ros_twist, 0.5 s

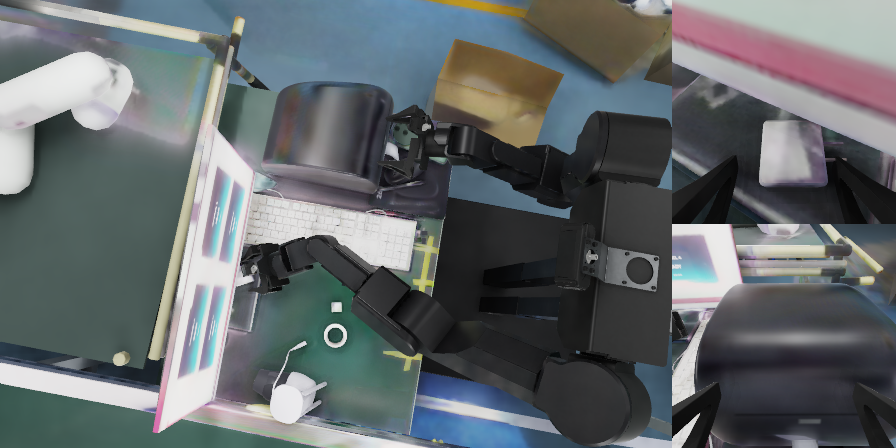R 373 -233 203, 92 0 -38, -1 -100 -2, 99. L 637 105 23, 72 38 -58, 46 -89 0, 71. Camera 424 126 1260, 2 -15 -99, -98 -19 1

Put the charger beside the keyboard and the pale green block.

right_twist: {linear: {x: 0.000, y: 0.000, z: 0.000}, angular: {x: 0.00, y: 0.00, z: 0.00}}
right_gripper: {position: 0.099}
left_twist: {linear: {x: 0.001, y: 0.001, z: -0.001}, angular: {x: -0.01, y: -0.01, z: 0.01}}
left_gripper: {position: 0.016}
